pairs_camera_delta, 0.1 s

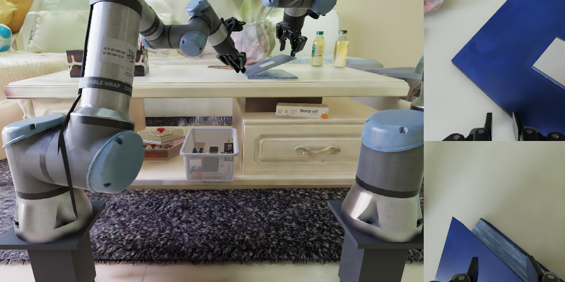R 296 -348 1166, 4 61 79, 54 65 -53, 56. L 112 -282 1173, 52 50 69, 69 24 -68, 26. Camera 277, -1 -94 -33

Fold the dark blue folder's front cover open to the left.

R: position x=+5 y=+2 z=+6 rotation rx=+0.6 ry=-5.4 rz=+15.6 grip=-1 | L: rotation rx=-0.1 ry=+0.1 rz=+0.0 grip=+1
